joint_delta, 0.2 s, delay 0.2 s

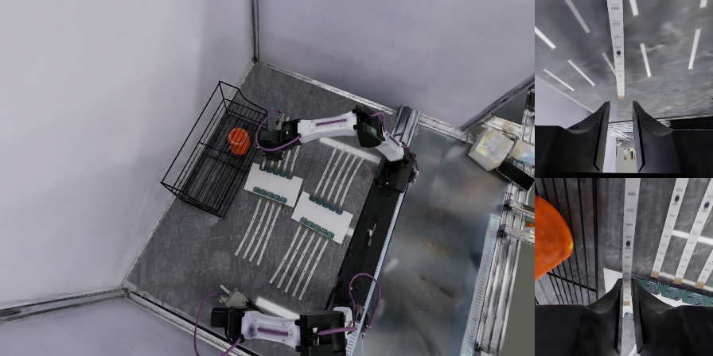R joints 23 133 110 -52 17 104, 486 -115 52, 35 -16 -92, -93 -15 -32, 8. L joints 24 111 72 -60 -7 40, 243 458 40, -18 5 -98, -29 -96 1, 25. Camera 305 291 1142, 12 -28 -95, -91 -42 1

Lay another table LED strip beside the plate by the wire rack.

R461480445547481464492 L501525476547502507501
